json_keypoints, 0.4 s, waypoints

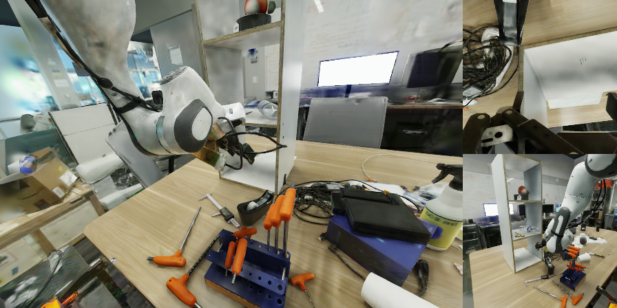R 644 -5 218, 58 -8 -81, 21 98 5, 83. Camera 203 -278 479, 73 53 -42, 55 -83 -8
{"arm": {"points": [574.7, 5.5, 315.5, 633.0, -55.0, 215.5, 655.1, 45.9, 220.7]}}

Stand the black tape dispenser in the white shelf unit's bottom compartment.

{"arm": {"points": [546.6, -34.0, 183.2, 586.9, -108.3, 83.4, 628.4, -13.2, 83.3]}}
